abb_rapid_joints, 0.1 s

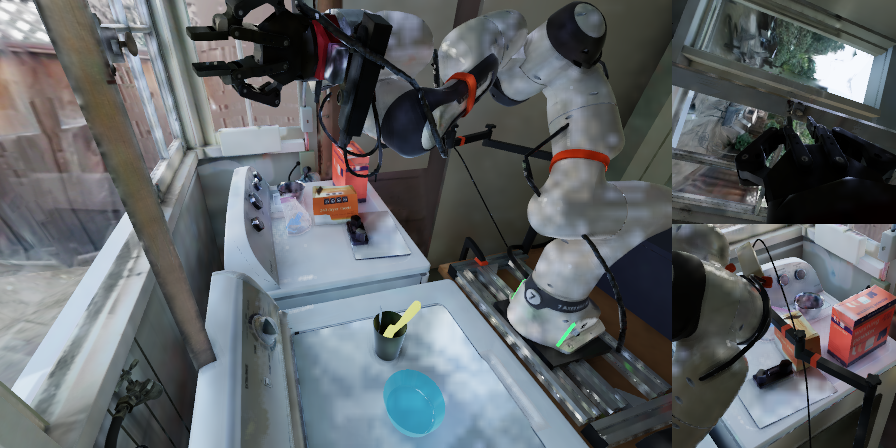R joints -103 44 103 -123 -51 197 78, 665 -41 643, 93 36 0, -10 27 96, 31. Camera 619 348 665, -21 -81 -55, -97 25 0
MoveAbsJ [-103.0,44.1,102.8,-123.3,-50.6,196.8,78.0], vmax, fine, tool0;
g_MoveTo 31.5;

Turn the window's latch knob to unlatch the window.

MoveAbsJ [-103.1,42.8,102.5,-123.2,-50.4,197.4,78.4], vmax, fine, tool0;
g_MoveTo 31.6;
